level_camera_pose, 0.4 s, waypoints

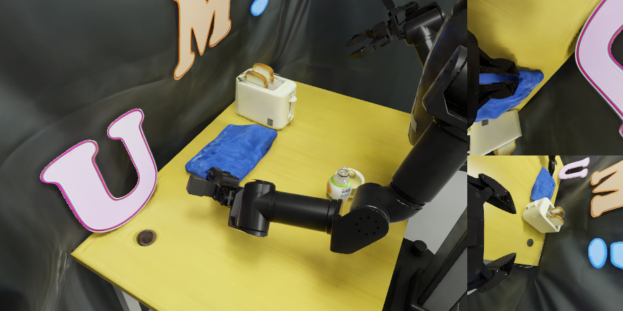R 425 626 1286, -82 57 11, 14 0 99, 92. L -78 831 833, -38 43 82, 31 -78 55, 9. Camera 874, 0 67 74, 100 0 0
R606657571418557511514500599092 L480708458462543582531422555009

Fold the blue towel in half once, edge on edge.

L477699452454555570541443572000
